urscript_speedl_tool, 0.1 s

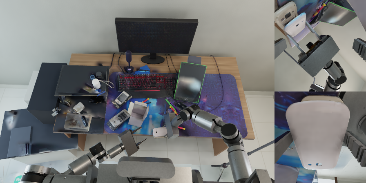R 170 1359 447, -29 96 0, 12 4 -99, 61. L 19 1301 411, 81 15 57, -33 -69 65, 78. Camera 1402, -1 87 49, 100 1 0

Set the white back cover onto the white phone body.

speedl(in_tool([0.002, -0.001, 0.009, -0.06, 0.08, 0.15]), a=5) # right
rq_move(67) # right
speedl(in_tool([0.000, 0.000, 0.000, 0.00, 0.00, 0.00]), a=5) # left
rq_move(0) # left
